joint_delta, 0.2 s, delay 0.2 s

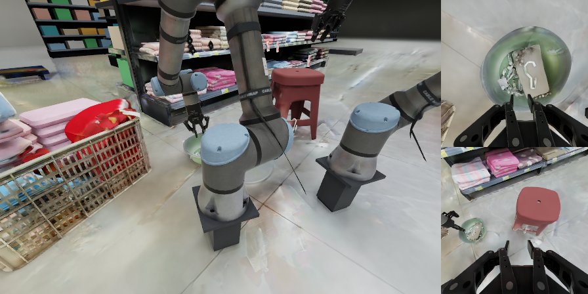R joints -72 -54 -113 -77 82 15, 378 -306 597, 45 0 -89, 1 -100 1, 47. L joints -76 -116 -115 -52 85 34, 492 210 154, -20 -13 -97, -33 -92 19, 37. Camera -355 377 632, 80 -27 -54, -31 -95 0

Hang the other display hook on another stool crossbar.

R493499505499511491499 L490483500514499493501
